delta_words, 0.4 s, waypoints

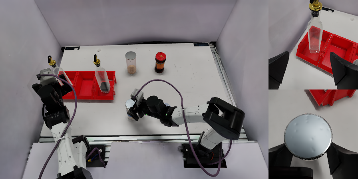R -47 851 409, -82 36 45, 49 1 87, 60. L -412 692 465, -41 18 89, 91 0 41, 85. Camera 952, -3 85 52, 100 4 0

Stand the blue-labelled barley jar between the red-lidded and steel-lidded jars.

R right 4 up 43 near 2 tipnear 1 tipright 2 close 42 L right 0 tipaway 0 open 1
